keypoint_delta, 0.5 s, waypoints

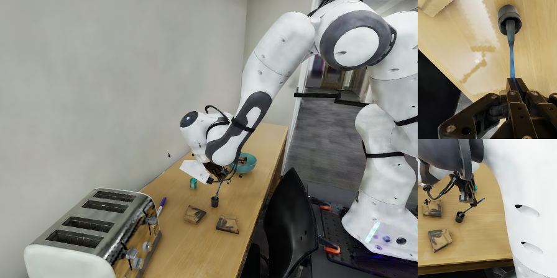R 61 485 785, 35 86 38, -70 -3 71, 7. Camera 607, 1 37 93, 100 -2 0

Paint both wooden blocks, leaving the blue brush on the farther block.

R494471501504499496512503486
